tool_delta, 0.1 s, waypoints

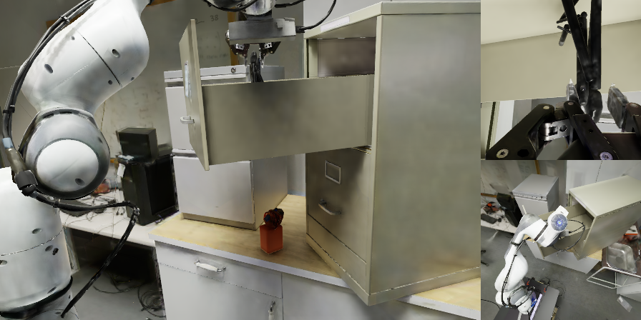R 38 -50 844, -1 65 76, -100 -2 0, 33. Camera 627, -2 25 97, 100 6 0

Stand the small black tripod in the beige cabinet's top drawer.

R508508501499499498467
